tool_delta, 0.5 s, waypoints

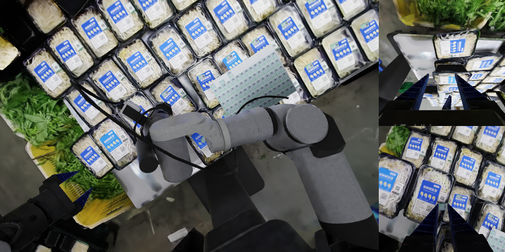R -124 647 -35, -37 90 23, 53 0 85, 24. L -353 612 -260, 23 96 17, -57 0 82, 70. Camera 828, 0 99 -12, 100 0 0

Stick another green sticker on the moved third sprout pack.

R515472513501500497493 L500500500500500500499
